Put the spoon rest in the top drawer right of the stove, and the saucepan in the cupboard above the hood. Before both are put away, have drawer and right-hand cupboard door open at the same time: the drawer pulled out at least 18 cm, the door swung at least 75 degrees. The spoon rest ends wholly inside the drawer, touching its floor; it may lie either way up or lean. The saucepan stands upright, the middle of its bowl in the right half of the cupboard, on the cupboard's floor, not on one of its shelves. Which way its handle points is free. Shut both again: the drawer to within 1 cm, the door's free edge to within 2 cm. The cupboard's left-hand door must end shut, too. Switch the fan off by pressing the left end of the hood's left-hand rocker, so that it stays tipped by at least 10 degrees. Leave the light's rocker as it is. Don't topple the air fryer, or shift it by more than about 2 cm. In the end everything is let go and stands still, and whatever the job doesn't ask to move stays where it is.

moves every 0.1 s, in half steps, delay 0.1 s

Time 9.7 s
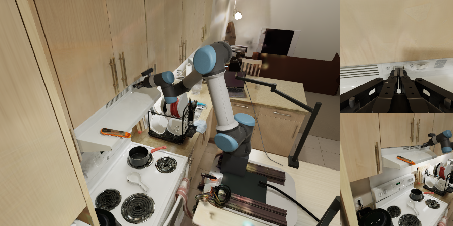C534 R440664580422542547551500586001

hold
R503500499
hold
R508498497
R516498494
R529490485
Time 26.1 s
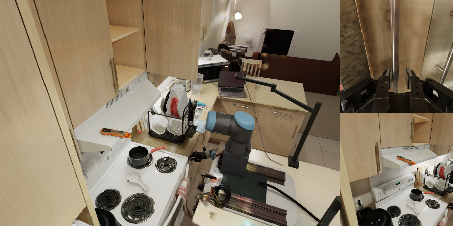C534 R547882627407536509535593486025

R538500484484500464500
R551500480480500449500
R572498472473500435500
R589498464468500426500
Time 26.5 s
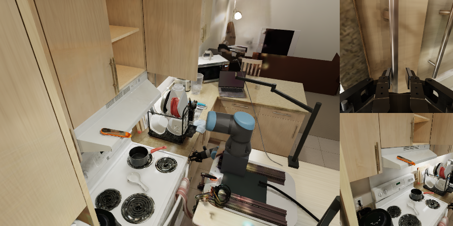C534 R551882625414550506548585480025

R609498455470500427500
R625498448473502430500
R644498441480502449500
R658498434487502466500
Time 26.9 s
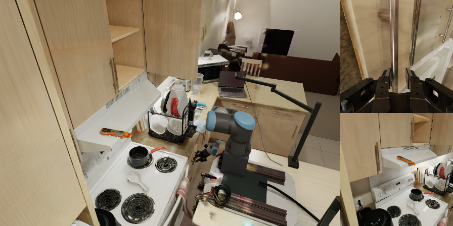C534 R562881620429571499568567471025

R669498430491500481500
R674500428496500489500
R669500430498500495500
R662498434
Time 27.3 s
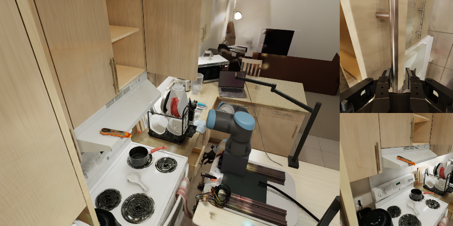C534 R581882612437578497574559468025

R643498443
R627498448
R600498460
R580498471
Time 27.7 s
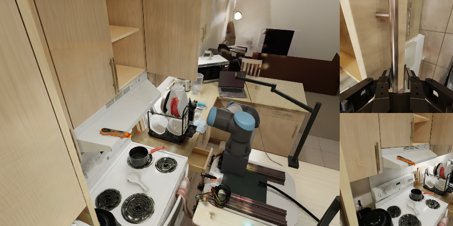C534 R598882605438578497575558468025

R556498479
R539496487
R525496494
R517496497
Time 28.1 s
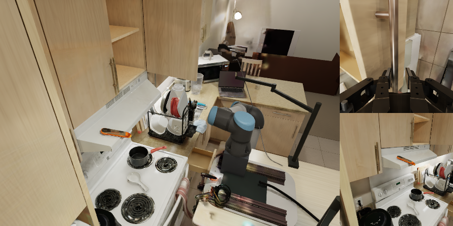C534 R605882602438578497575558468025

R511496501
R510496502
R507496503
R505498503
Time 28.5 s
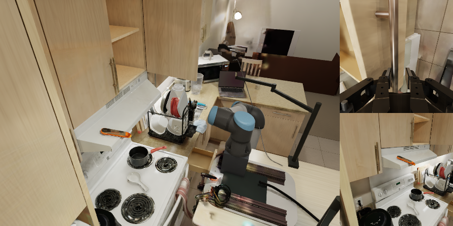C534 R606882601438578496575558468025

R503498503
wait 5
R502496501
R506492501
R516476503
R525462503
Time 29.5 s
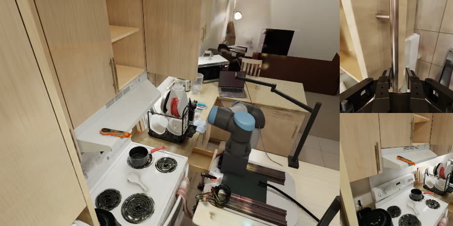C534 R607881602438579497575558468025

R528432506502496501500
R530406507505492503500
R474392512516476509500
R418386515528462515500
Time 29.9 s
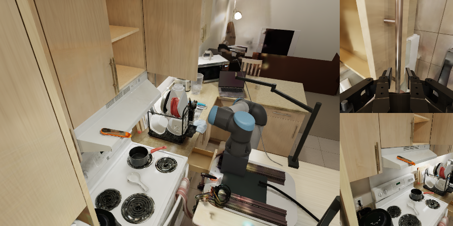C534 R610874603438578497575558470025

R362390518536452521500
R322396517544444525500
R299402516547442526508
R287406514552440526508
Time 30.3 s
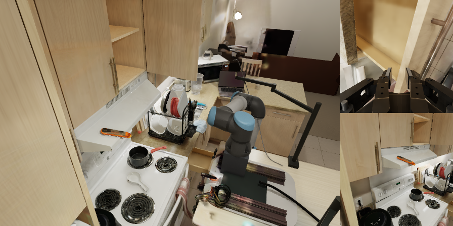C534 R594859606432573495574568496025

R281408512554440527516
R279410511556442526516
R279408506556442526519
R278408504558442527516
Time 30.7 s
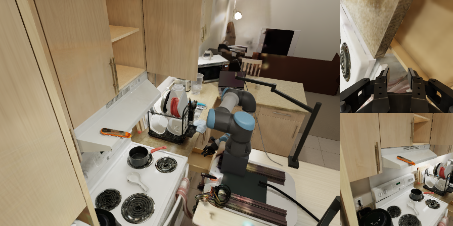C534 R572850608427568494565572525036

R279406502558442527520
R280406500561442526516
R281404498563442527520
R282402495563444527517
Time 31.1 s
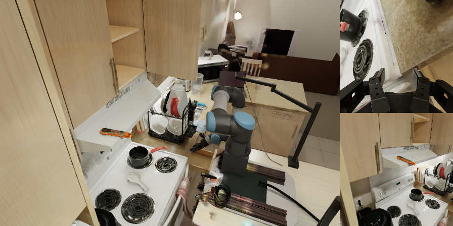C534 R545838609422562492547568556052

R281402492565444526513
R281402487565444526510
R281404483568442525505
R281406479570442525500
